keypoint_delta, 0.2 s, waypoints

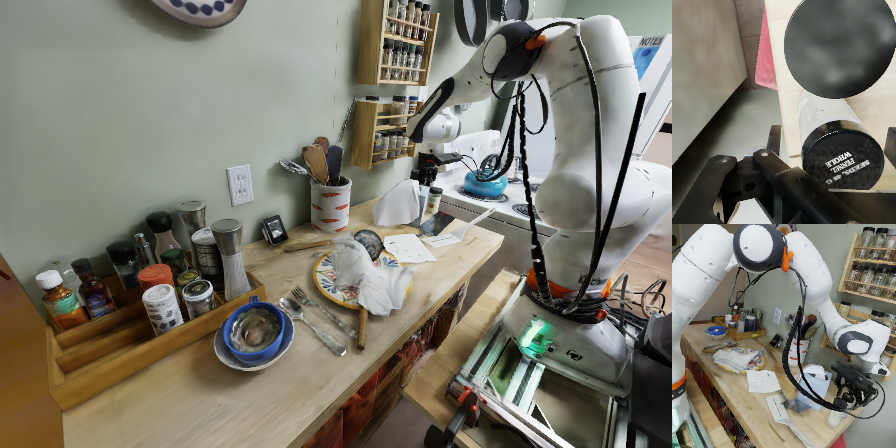R 380 396 1081, 0 100 0, -82 1 -57, 76. Camera 473, 2 46 89, 100 -4 0

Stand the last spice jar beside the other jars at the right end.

R501498498503500502496500497
